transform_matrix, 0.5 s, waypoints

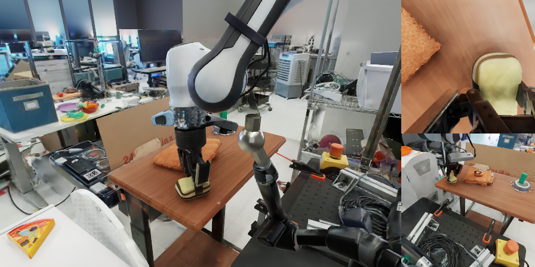R 494 229 25, -13 4 -99, -91 39 13, 42. Camera 157 597 392, 60 -69 -40, -76 -65 0
matrix: -0.391 -0.912 -0.125 0.494 -0.920 0.390 0.036 0.229 0.016 0.129 -0.991 0.025; gripper: 0.042

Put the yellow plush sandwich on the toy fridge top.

matrix: -0.395 -0.912 -0.115 0.495 -0.919 0.393 0.042 0.231 0.007 0.122 -0.993 0.024; gripper: 0.003
